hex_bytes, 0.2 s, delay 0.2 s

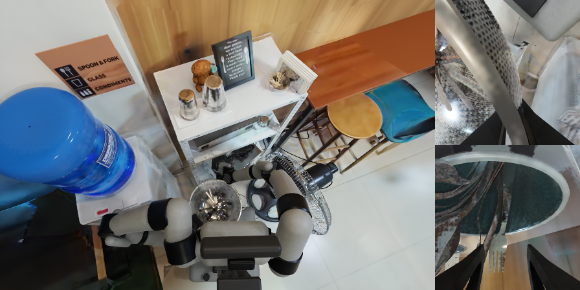R 24 1239 398, -7 78 62, -99 -10 1, 41. L -100 1225 56, 20 91 36, -75 38 -55, 11. Camera 680, 1 93 36, 100 -1 0

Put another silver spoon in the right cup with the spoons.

77D7E67D77218BD920865800800800800800800FFF
